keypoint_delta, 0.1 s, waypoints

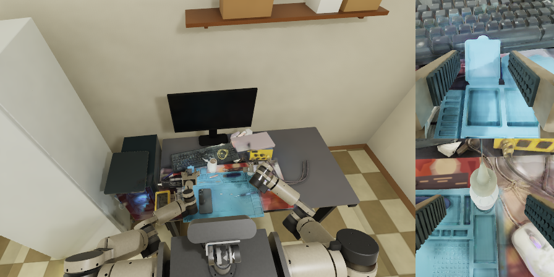R 245 1116 730, -4 85 52, 100 0 6, 75. L -142 1162 756, -5 59 81, 100 1 6, 49. Camera 1206, -2 75 66, 100 3 0

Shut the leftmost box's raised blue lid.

R499501501497500500507500499 L501503505502500500493501498
